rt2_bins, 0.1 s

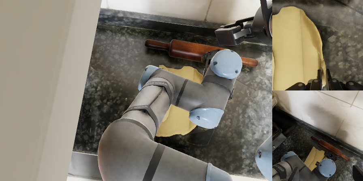R 378 -317 618, 48 -1 -88, -2 -100 0, 88. L 388 -345 55, 0 0 -100, -50 -86 0, 10. Camera 118 12 1336, 29 -12 -95, -39 -92 0

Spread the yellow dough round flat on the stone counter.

0 128 128 128 128 128 128 0 128 128 127 128 128 128 228
